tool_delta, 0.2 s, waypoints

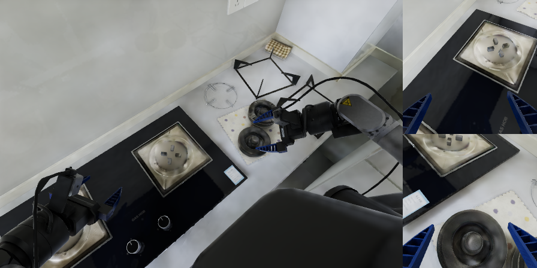R 206 656 375, -76 64 9, 1 -13 99, 97. L -273 575 166, 26 62 75, 95 0 -32, 97. Camera 741, 0 87 50, 100 0 0

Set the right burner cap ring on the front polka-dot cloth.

R511506497500500499501 L500500500500500500501
